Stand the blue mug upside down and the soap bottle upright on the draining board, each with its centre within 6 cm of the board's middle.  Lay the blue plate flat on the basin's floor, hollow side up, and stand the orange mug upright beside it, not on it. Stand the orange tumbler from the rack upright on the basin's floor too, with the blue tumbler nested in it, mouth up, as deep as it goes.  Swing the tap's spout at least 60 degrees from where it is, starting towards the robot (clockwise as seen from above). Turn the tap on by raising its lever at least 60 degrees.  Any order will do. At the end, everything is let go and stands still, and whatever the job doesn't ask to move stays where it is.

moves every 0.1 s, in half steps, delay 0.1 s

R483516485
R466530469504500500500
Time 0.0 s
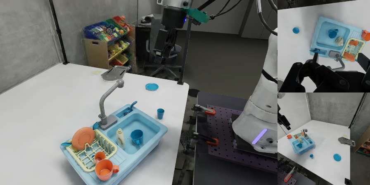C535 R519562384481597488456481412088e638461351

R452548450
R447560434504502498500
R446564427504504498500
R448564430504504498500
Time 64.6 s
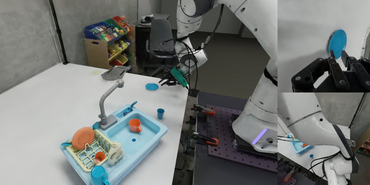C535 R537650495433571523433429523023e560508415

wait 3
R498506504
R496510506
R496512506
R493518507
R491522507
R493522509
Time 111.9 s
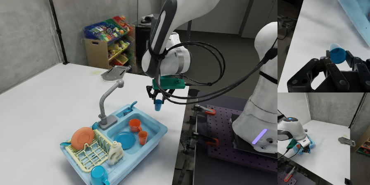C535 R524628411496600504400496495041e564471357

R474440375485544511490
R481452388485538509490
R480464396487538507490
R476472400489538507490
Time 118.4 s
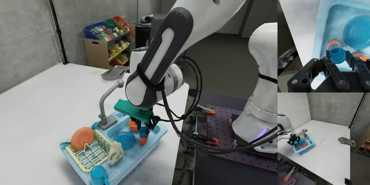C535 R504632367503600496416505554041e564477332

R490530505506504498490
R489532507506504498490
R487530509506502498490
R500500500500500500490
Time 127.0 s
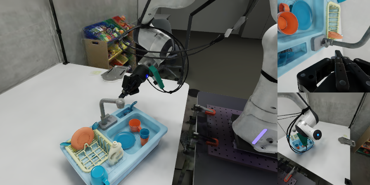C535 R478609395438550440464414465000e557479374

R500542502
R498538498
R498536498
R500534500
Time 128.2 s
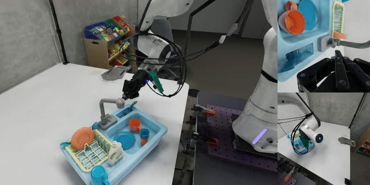C535 R478615396438550439464413465000e553483377

R502494496
R502492496
R502494496
R502494496
R504496496
R504498496
R504500496
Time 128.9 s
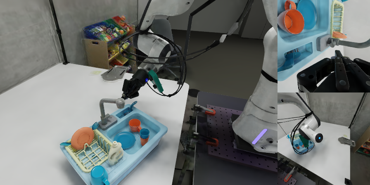C535 R478614396438550439464413465000e553483377

hold
hold
hold
hold
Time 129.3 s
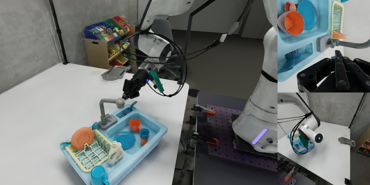C535 R478614395438550439464413466000e554483377

hold
R489520485
R478540472500498500500
R469562457
R470578451502496500500
R471580460
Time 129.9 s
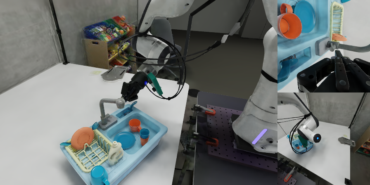C535 R476617390438549439464413466000e552484376

R475576468
R474568478
R479552490
R479540490
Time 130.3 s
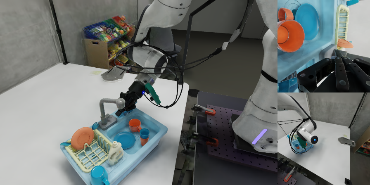C535 R474625383439550438464413465000e548488374

R479532490
R481524492
R481522492
R481520492
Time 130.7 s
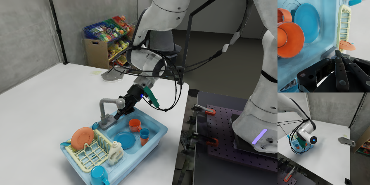C535 R473627381439550438464413465000e546490373

R481520492
R482520495
R480520496
R478520498
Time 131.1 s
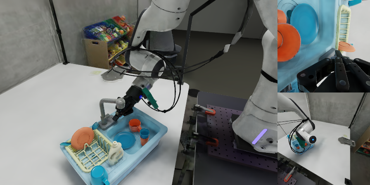C535 R471627379439550438464413465000e546490372

R482520503
R484520505
R488520505
R489522507
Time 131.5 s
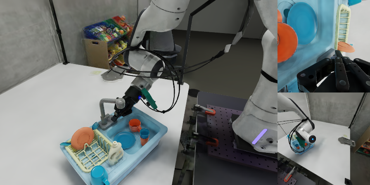C535 R470627378439550438465413464000e546490371

R489522507
R489522507
R492520505
R492514505
R494506504
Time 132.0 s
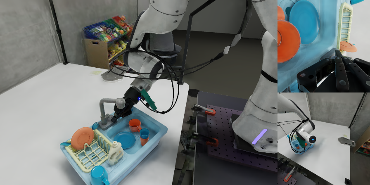C535 R469629379439551439464414464000e545492371

hold
hold
hold
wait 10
R500492500
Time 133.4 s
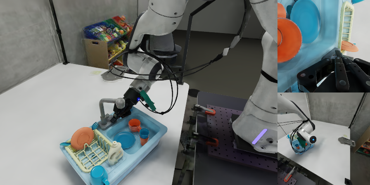C535 R469630379439550438465414464000e544493371

R500488500
R500482498
R500474498
R500468496
R502460496
R502456496
R504454496
R506456496
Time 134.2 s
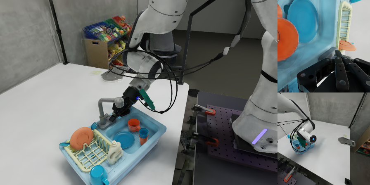C535 R467628379439550439466413464000e545492371

R508458499
R508466499498500494500
R508472499496498494500
R508478501499498492500
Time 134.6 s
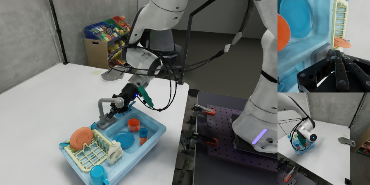C535 R465624380437549439467413464000e546490371

R506482502498498494500
R508484501498498494500
R508486499498498494500
R510488499498498494500
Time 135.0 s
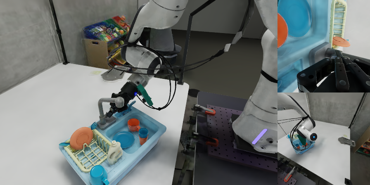C535 R465623381438549439467413464000e546490371

R510488499498500494500
R510488499498500494500
R510488499498500494500
R510490499498498494500
R510492497
R510498497
